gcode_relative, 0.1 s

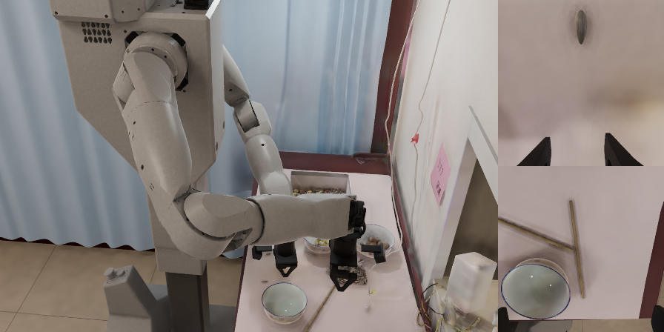R 501 -298 285, 0 1 -100, -1 -100 -1, 89. L 348 -72 56, 1 4 -100, -18 98 3, 34. Base. Head 0 62. Camera 389 -1318 1314, -10 82 -56, 99 12 0

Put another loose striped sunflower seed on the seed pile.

T2 G91 G1 X-7.7 Y-1.3 Z-2.1 A0.0 B0.3 C-0.2 S34.9
